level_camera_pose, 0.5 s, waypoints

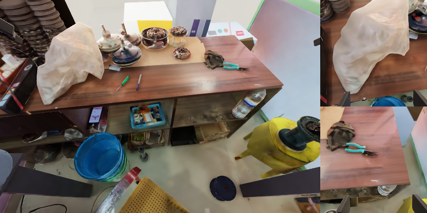R 578 233 447, -4 84 54, 100 0 8, 87. L -468 206 395, 0 87 49, 100 0 -1, 88. Camera 895, 0 81 59, 100 0 0
R645558362496584554600500508087 L383551349500587549600500499088

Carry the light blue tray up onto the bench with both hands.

R599584362493580559599500513087 L428573339501587550600501498088
